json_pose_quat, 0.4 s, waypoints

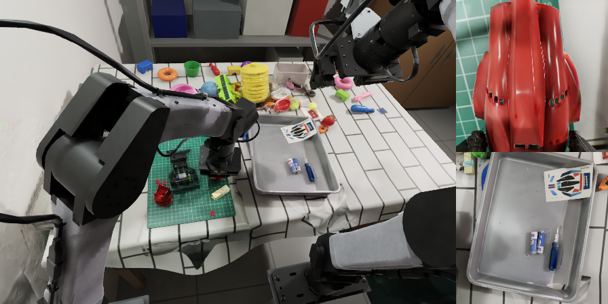R 280 -278 322, 48 -1 -88, -1 -100 1, 94. L 299 -62 30, 17 -1 -98, -19 -98 -2, 48. Camera -67 27 578, 61 -18 -77, -20 -98 7
{"right": {"position": [0.280, -0.278, 0.322], "rotation": [0.006, 0.968, -0.002, 0.249], "gripper": 0.094}, "left": {"position": [0.299, -0.062, 0.030], "rotation": [0.004, -0.992, 0.096, -0.087], "gripper": 0.048}}

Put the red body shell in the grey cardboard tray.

{"left": {"position": [0.310, 0.027, 0.099], "rotation": [-0.021, -0.985, 0.131, -0.108], "gripper": 0.037}}
